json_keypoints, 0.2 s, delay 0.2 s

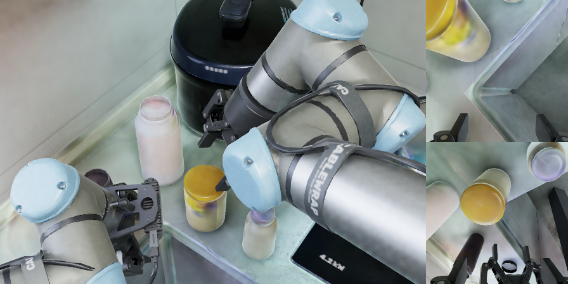R 357 -20 221, 4 42 -91, -93 -30 -18, 77. L 324 101 71, 32 -27 -91, -95 -10 -30, 71. Camera -119 -4 799, 67 -2 -74, -3 -100 0
{"right": {"points": [352.3, -70.7, 329.9, 402.5, -5.8, 229.9, 312.2, -35.2, 212.2]}, "left": {"points": [285.8, 133.9, 179.7, 280.5, 96.7, 56.9, 367.2, 105.5, 84.5]}}

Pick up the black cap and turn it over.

{"right": {"points": [278.1, -106.8, 357.4, 307.5, 10.9, 312.4, 274.0, -47.0, 242.7]}, "left": {"points": [265.9, 179.9, 185.8, 248.2, 162.0, 59.9, 333.2, 190.1, 77.0]}}
